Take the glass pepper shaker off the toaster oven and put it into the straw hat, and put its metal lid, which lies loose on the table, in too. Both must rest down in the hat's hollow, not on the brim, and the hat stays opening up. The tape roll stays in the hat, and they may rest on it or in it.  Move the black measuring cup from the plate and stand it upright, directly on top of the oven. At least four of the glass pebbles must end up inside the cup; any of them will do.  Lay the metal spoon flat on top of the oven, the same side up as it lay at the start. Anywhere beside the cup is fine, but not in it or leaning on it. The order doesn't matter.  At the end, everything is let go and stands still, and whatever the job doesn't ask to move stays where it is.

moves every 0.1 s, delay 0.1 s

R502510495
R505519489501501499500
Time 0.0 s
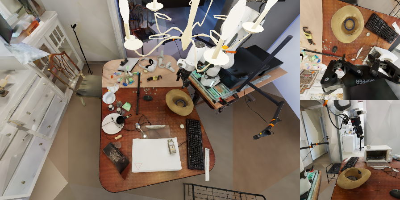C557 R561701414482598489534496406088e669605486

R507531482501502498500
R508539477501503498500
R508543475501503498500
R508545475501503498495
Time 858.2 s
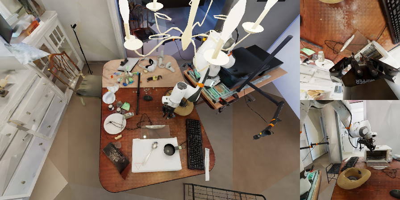C557 R533745363476595479562498421027e618627451

R499503528499503497500
R500504529499503497500
R499505533499504497500
R498503526499502498500
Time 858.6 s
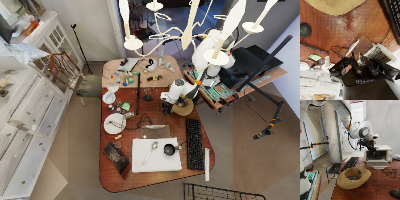C557 R532749375478596482556497417027e618625454

R498504528499502498500
R497504529499502497500
R497506533499503497500
R496503525499502498500
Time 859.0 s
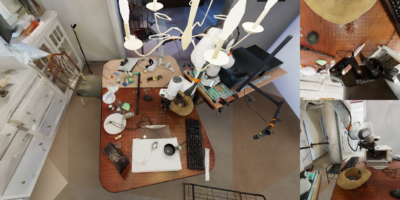C557 R532752387480597485551497414027e618623458

R496503526499502498500
R496504527499502498500
R495505532499503497500
R495503525498502498500
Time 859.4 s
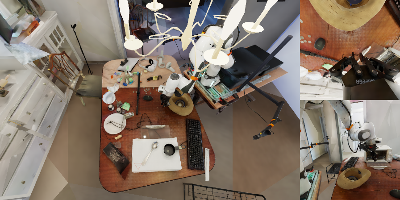C557 R531755399482598488545497411027e617622461

R494503526498502498500
R494504528499502498500
R494506531499503498500
R494504524
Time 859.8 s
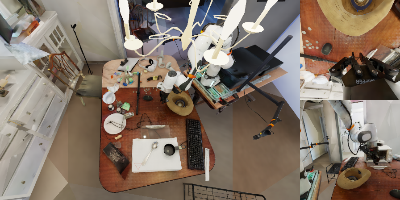C557 R530758411485598490540497408027e616622464

R494504525499502498504
R493504527499502498500
R492505531499503497500
R493504524499502498500
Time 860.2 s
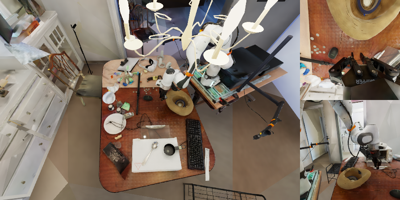C557 R529762422487599492535497406031e615622467

R493504526499502498500
R493506527499502497500
R492508531499503497500
R492506524499502497500
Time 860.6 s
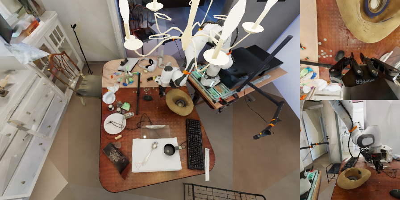C557 R528764434489599494529498404031e614622470

R491507526499502497500
R491509527499502496500
R490512531500503496500
R490511523499502497500
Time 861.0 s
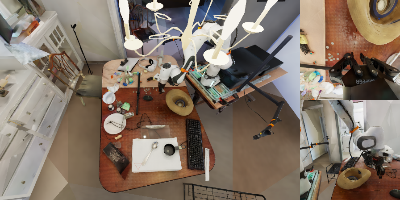C557 R527767447491600497522499403031e613622473

R489512525499502497500
R489513526499502496500
R488514531499503496500
R487512524499502496500
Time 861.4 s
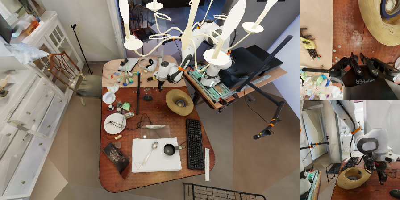C557 R527769457494600499517500401031e611623475

R485513525499502497500
R484514525499502496500
R482516529499503496500
R482514521499501497500
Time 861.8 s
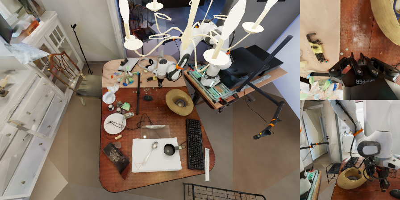C557 R527773469497600501511501401031e609624478

R482521516498500498500
R483525509498499498500
R483528505498499498500
R482527503
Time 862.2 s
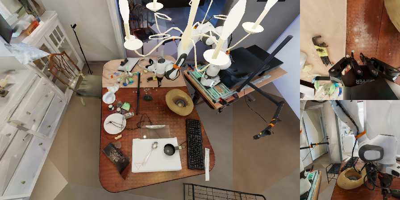C557 R527777477500600502508502400031e606627480

R481523500497498500500
R481520497497498501500
R481517494497498501500
R482516492497497502500
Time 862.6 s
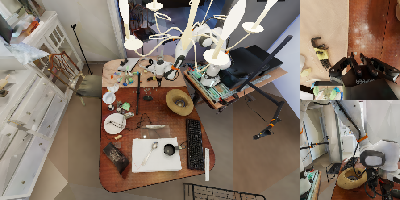C557 R527783480502600503506503400031e602631481

R482515491497497502500
R482515491497497502500
R483515491497497501500
R482514491497497501500
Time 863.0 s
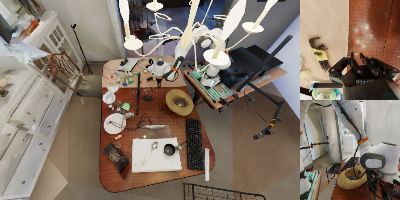C557 R527786480502600503507503400031e600633481

R482511491497497502500
R482509491497497502500
R483507491497497502500
R484506491497497502500
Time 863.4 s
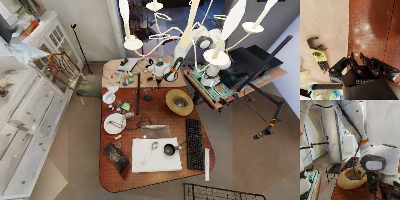C557 R526788480502600503507503400031e599634481

R484505491497497502500
R484505491497497502500
R486505491497498501500
R490505493
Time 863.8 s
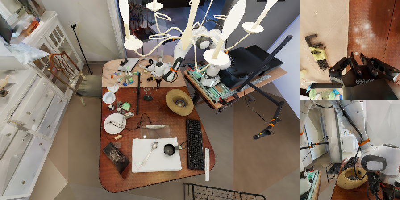C557 R524788479500600502508502400031e598635481

R495503496
R498501499
hold
R502498500
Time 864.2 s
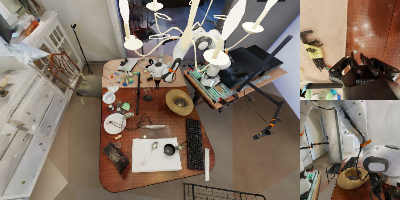C557 R522790478500600500509500400031e597637481

R503498500
R503498500
R503498500
R503498500
R503498500
R503498500
R503498500
R503506500
R503512500
R503517500
R501517500
